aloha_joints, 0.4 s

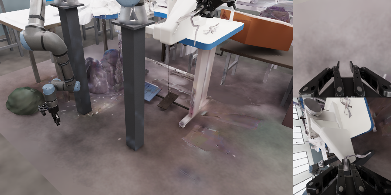R joints -143 -107 -121 -84 124 -50, 205 -548 943, 12 77 -62, -22 -59 -77, 17. L joints -230 -230 -56 16 90 50, -292 238 86, -1 0 -100, 17 98 0, 40. Camera -857 -1141 1213, 63 54 -55, 66 -75 2
[-4.010, -4.016, -0.975, 0.283, 1.571, 0.869, 0.45, -2.496, -1.860, -2.107, -1.463, 2.170, -0.881, 0.20]

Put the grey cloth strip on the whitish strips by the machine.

[-4.010, -4.016, -0.975, 0.283, 1.571, 0.869, 0.45, -2.214, -1.921, -1.822, -1.500, 2.157, -0.769, 0.00]
